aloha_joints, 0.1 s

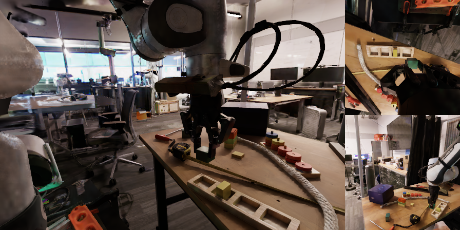R joints -33 -16 27 -158 11 143 -21, 375 -58 85, -2 0 -100, -8 100 0, 33. Camera 71 -308 258, 62 75 -21, 77 -64 -3
[-0.584, -0.276, 0.466, -2.764, 0.185, 2.500, -0.374, 0.40]

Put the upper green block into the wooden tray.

[-0.612, -0.233, 0.456, -2.847, 0.193, 2.641, -0.383, 0.00]
